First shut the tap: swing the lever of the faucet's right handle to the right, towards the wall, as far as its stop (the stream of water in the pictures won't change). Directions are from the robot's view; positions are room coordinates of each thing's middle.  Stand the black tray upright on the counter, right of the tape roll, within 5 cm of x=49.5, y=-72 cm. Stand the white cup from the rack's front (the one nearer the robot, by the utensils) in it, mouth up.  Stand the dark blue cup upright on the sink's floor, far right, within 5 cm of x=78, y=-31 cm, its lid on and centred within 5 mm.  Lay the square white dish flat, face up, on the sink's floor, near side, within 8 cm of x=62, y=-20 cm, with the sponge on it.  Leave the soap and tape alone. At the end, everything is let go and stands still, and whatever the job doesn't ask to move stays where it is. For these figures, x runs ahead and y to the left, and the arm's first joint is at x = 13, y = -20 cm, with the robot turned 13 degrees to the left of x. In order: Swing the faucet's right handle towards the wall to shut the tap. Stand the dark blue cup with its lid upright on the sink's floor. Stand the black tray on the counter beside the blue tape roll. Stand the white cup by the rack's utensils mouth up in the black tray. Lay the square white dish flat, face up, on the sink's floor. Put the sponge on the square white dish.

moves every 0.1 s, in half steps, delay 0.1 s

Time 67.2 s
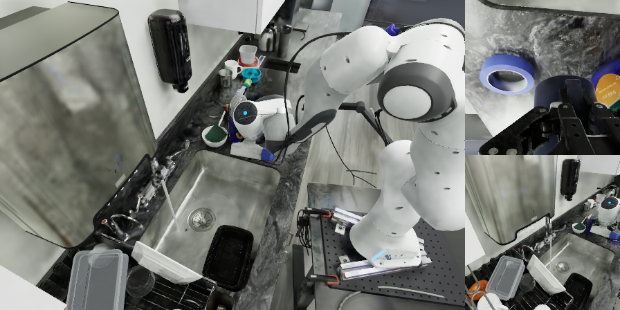C546 R525686450517581556404502526015e588559362

R444518430501498503490
R455516441
R451522439499500502490
R448528442501498503490
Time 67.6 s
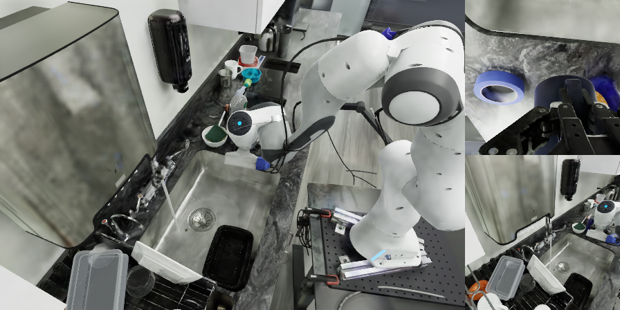C546 R518688440514581556403502522015e587560359

R440532439502498501490
R448530453
R441538455502498501490
R435544459504498501490
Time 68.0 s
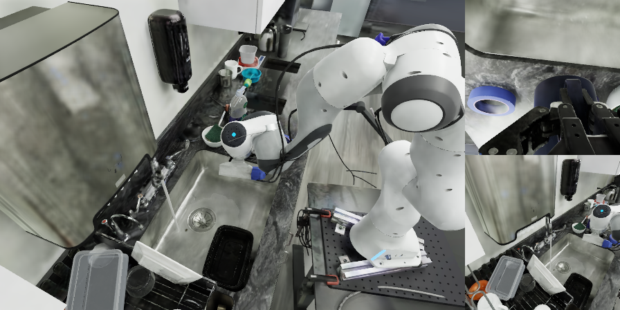C546 R512691431512582556402502518015e584561356

R425552455504496501490
R434548465
R429558472501496503490
R426570479501494503490
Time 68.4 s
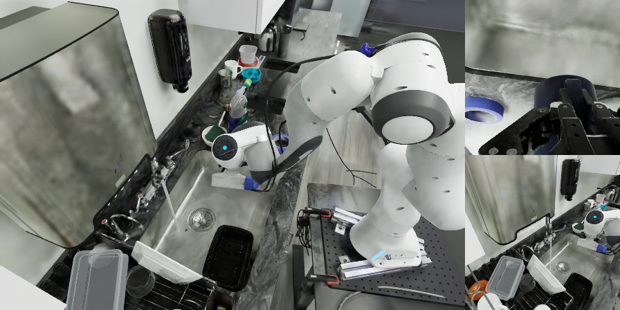C546 R504695425510581558401502514015e578565353

R421580483501492503490
R433570490
R434580499499496502490
R432586507499496502490
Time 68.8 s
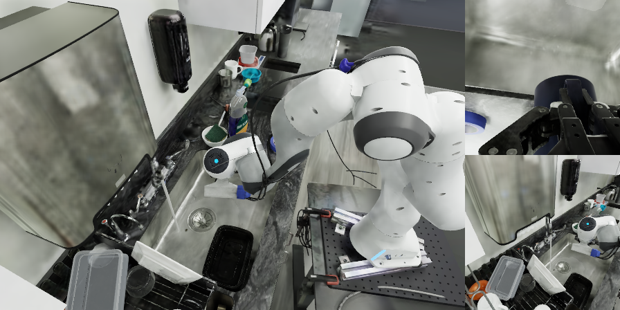C546 R496703421507581559400502509015e570571350

R428596512499494504490
R439584512
R443592514497494501490
R444598516497494501490
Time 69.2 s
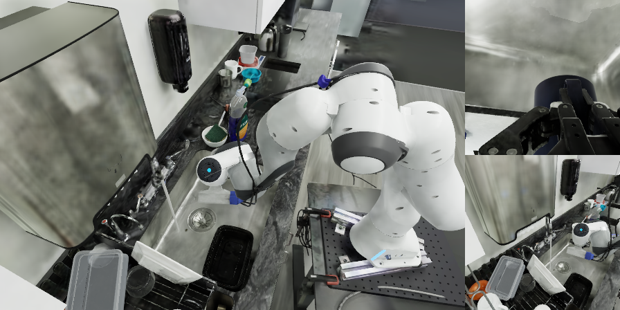C546 R489712422505580560400502506015e562579349

R439608517497494501490
R450594517
R455600516497496501490
R459600516
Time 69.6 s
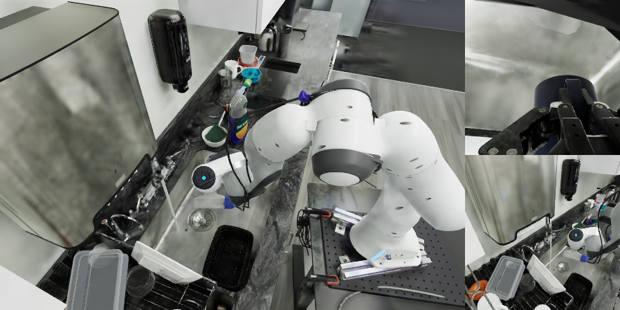C546 R483722424503580560400502502015e555588350

R462598513
R470586512495498502490
R475580509495500502490
R480572507495500502490
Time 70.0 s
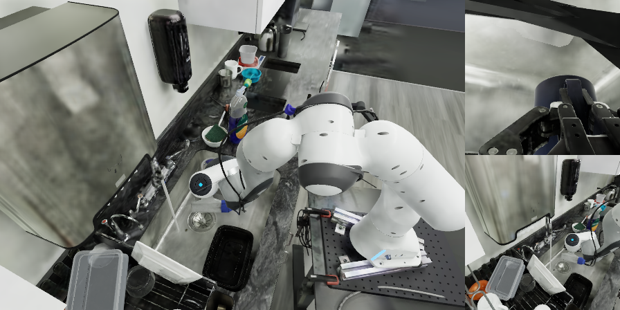C546 R479730426502580561400502500015e550596350

R485566505495500502490
R486562503495500502490
R491556501493502501490
R494554500492502503490
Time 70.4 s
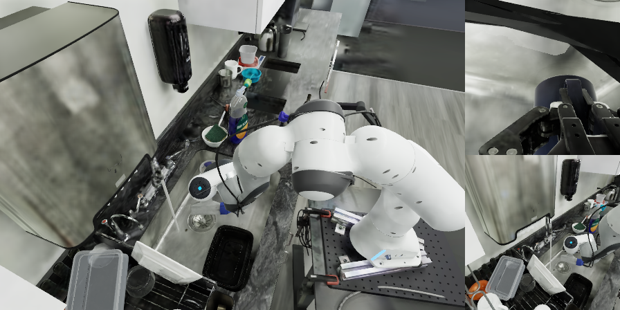C546 R477735426501579561400502499015e548600351

R494552500492504503490
R496552500494504504490
R496554499495504502490
R496550499495504502490
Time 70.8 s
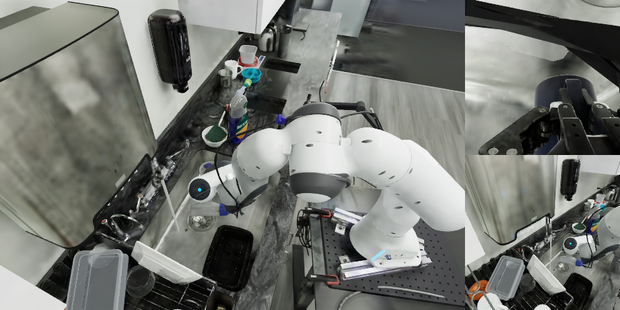C546 R477737427501579561400502499015e547603351

R499544497495504502490
R499540497494504504490
R501536498494504504490
R501534498494504504530
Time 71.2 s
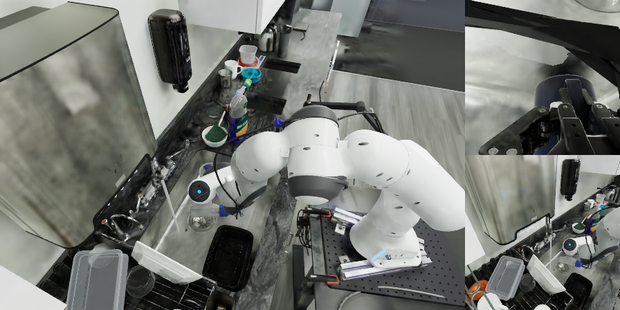C546 R477739426501579561400502499015e547604351

R501532498494504504530
R500530500495504502529
R503526499495504502520
R503522497496502500511
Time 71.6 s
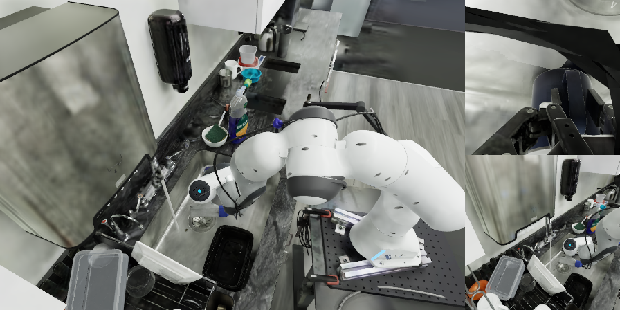C546 R477741427501580559400501500042e546605352

R501514496
R500504496
hold
R501496498
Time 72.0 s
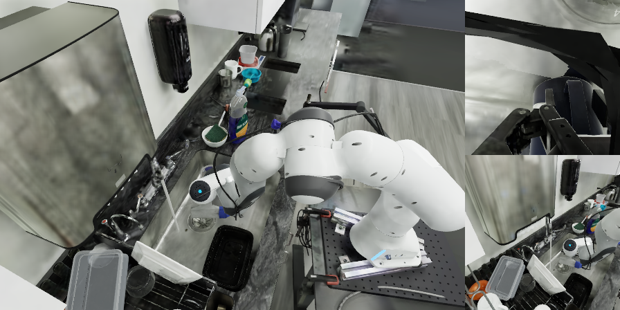C546 R476743426501581558400501501045e546607353

R503496499
R504496500
R504496500
R504496500
R504496500
R504496500
R504496500
R504496500
R504496500
R504496500
R504496500
R504496500
R504496500
R503496499
hold
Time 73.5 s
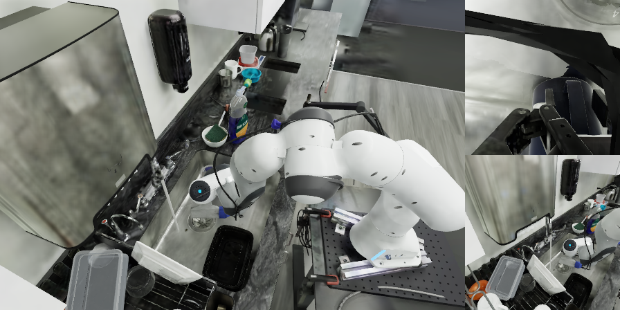C546 R477743426501581558400501500045e546606353

hold
hold
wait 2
R501476481
R500452461500498500500
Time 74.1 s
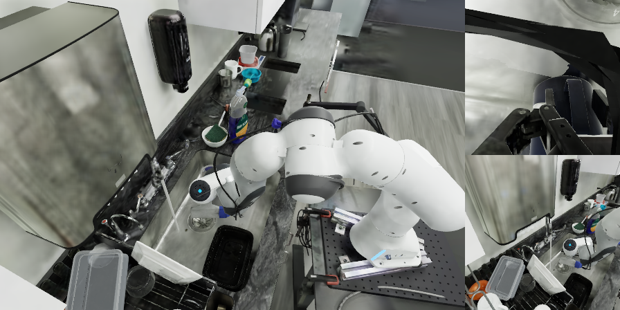C546 R477743426501581558400501500045e546604352

R506424427493490495500
R514402400486484492500
R527392379479476487500
R536392368472472484500
